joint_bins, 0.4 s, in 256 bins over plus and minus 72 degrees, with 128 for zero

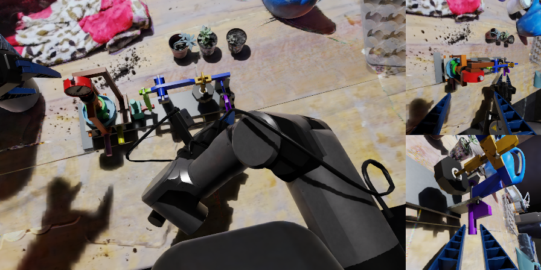R joints -99 -13 118 -95 -51 106 4, 427 -131 68, 72 -57 -40, 1 -57 82, 23. L joints -78 76 -44 -77 114 82 62, 479 222 284, 26 -50 -83, 1 -86 52, 68. Camera 144 -7 841, 30 -6 -95, -21 -98 0

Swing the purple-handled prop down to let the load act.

133 125 125 129 135 130 124 47 128 128 128 128 128 128 128 173
